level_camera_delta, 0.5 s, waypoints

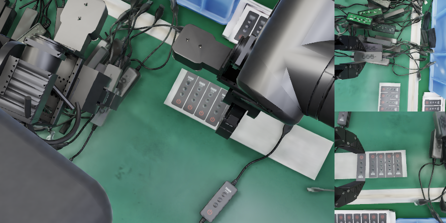R 130 721 183, 0 100 0, 50 0 87, 71. L -109 673 195, 8 98 17, 91 0 -42, 25. Camera 750, 1 97 24, 100 -1 0

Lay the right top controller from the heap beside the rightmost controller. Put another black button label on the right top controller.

R532472437500499500490 L556497437500500500489
